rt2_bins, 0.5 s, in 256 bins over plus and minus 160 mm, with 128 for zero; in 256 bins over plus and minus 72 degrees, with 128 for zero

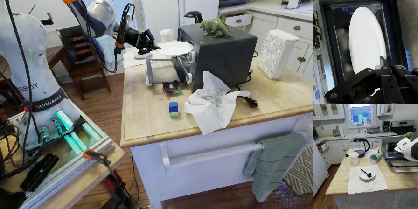R 500 -97 146, 43 -79 -44, -21 39 -90, 3. Camera -27 -644 392, 51 61 -61, 69 -71 -12

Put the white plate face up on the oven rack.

0 185 80 120 127 128 128 254
